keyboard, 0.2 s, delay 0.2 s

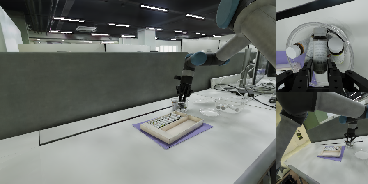R 288 267 906, -25 94 -24, 88 32 35, 22. Camera 346, -1 22 97, 100 3 0

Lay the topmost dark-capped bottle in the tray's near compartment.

> d2 r35 s4 x22
